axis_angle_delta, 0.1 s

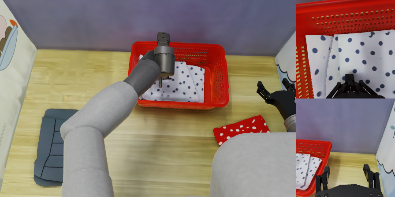R 462 -231 218, 95 14 -27, 14 -99 -2, 72. L 582 110 49, 35 2 -94, -5 -100 -4, 0. Camera 28 147 980, 45 0 -89, 0 -100 0

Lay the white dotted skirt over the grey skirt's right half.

left position: -0.2 -0.1 -0.8; rotation: 0.59 0.56 -0.58 0.3
